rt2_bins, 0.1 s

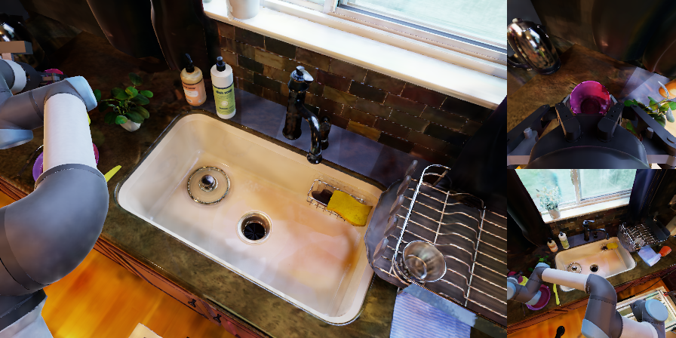R 812 -482 186, 35 -60 -72, -86 -51 1, 73. Camera -18 -148 805, 27 -47 -84, -88 -48 -1

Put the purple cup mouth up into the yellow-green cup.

0 128 128 128 129 129 128 98
